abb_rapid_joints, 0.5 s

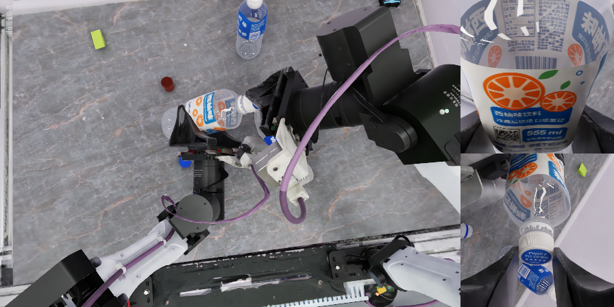R joints 27 90 95 -61 -37 -109, 317 -54 282, 12 74 -67, 48 54 69, 29. L joints -57 105 38 79 -49 58, 345 49 189, 98 -13 13, 1 -66 -75, 53. Camera 166 5 726, 17 -2 -98, -12 -99 0
T_ROB_R: MoveAbsJ [27.4,90.0,95.2,-61.3,-36.5,-108.7], vmax, fine, tool0;
T_ROB_R: g_MoveTo 29.0;
T_ROB_L: MoveAbsJ [-56.7,104.8,38.0,78.5,-48.7,58.3], vmax, fine, tool0;
T_ROB_L: g_MoveTo 53.0;

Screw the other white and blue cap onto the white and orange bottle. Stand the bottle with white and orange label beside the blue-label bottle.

T_ROB_R: MoveAbsJ [28.2,97.4,104.9,-63.7,-37.0,-64.7], vmax, fine, tool0;
T_ROB_R: g_MoveTo 18.7;
T_ROB_L: MoveAbsJ [-56.6,104.6,37.7,79.0,-47.3,58.0], vmax, fine, tool0;
T_ROB_L: g_MoveTo 39.4;
